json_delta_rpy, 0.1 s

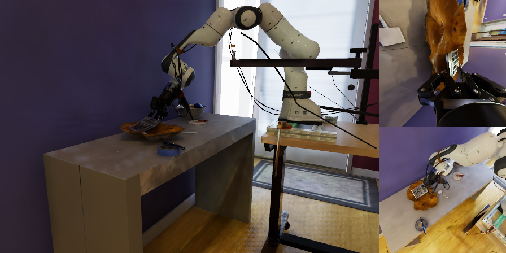R 606 416 82, 13 76 -64, 11 63 77, 35. Camera -186 1512 336, 46 -86 -22, -88 -47 1

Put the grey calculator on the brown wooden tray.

{"arm": {"position": {"x": -0.3, "y": -1.1, "z": -1.2}, "rotation": {"roll": -4.4, "pitch": 0.7, "yaw": 0.1}, "grip": 0.49}}
